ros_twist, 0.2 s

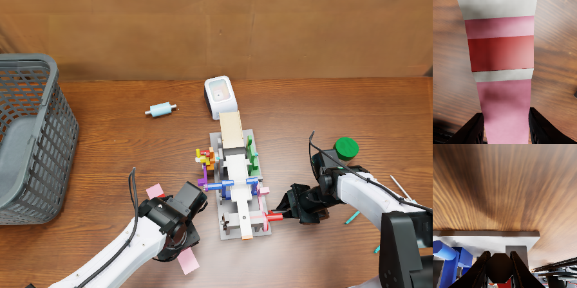R 248 -138 48, -5 57 -82, -100 -8 0, 18. L 166 137 77, 1 0 -100, 47 -88 0, 39. Camera 20 36 866, 48 0 -88, -2 -100 -1

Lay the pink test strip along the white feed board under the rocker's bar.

right_twist: {linear: {x: -0.032, y: -0.004, z: -0.008}, angular: {x: 0.00, y: 0.00, z: 0.00}}
right_gripper: {position: 0.000}
left_twist: {linear: {x: 0.028, y: -0.071, z: 0.121}, angular: {x: -0.09, y: -0.12, z: -0.13}}
left_gripper: {position: 0.000}
